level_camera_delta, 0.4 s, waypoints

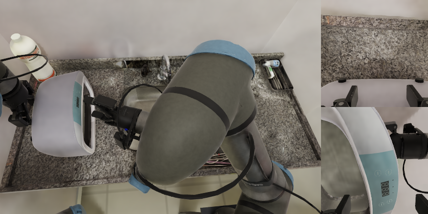R -209 564 292, -96 2 29, 0 -100 5, 88. L -410 611 284, -8 100 -1, -16 0 99, 69. Camera 760, 4 89 46, 100 -5 0

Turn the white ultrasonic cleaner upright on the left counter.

R442499517506500501496 L500500500500500500501
